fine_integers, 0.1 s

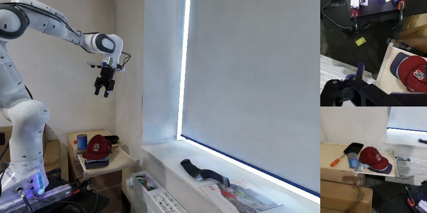R 344 -73 467, -26 14 -96, 21 97 8, 86. Camera -386 -816 546, 89 44 -13, 45 -89 3
34359,-7347,46725,-2893,-28488,-1644,8580

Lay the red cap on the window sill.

35620,-7131,45904,-2686,-28638,-1421,8580
